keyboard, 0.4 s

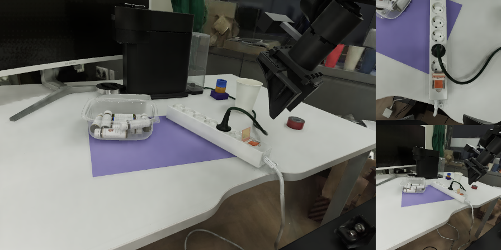R 215 164 460, -34 88 33, 71 0 71, 74. Camera 308, 4 43 90, 99 -10 0

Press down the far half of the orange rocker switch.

> f1
